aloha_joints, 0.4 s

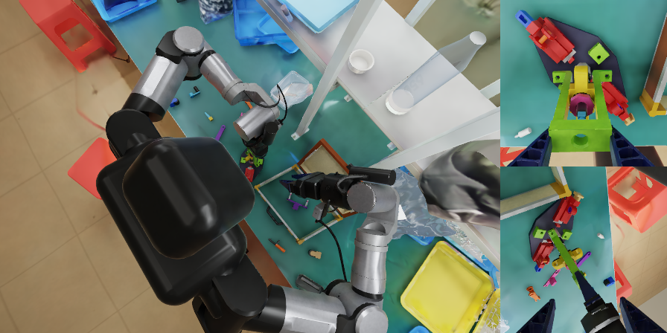R joints -59 -59 37 -102 -113 87 70, 295 -72 282, -32 52 -79, -87 16 46, 54. L joints -79 54 -73 -119 82 84 4, 280 104 169, 0 0 -100, 1 -100 0, 46. Camera 118 -109 1044, 13 19 -97, 81 -58 0
[-1.379, 0.944, -1.268, -2.081, 1.427, 1.464, 0.079, 0.44, -1.032, -1.030, 0.643, -1.781, -1.964, 1.511, 1.230, 0.53]

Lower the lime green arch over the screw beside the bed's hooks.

[-1.356, 0.931, -1.289, -2.067, 1.393, 1.444, 0.082, 0.00, -1.032, -1.030, 0.643, -1.781, -1.964, 1.511, 1.230, 0.52]
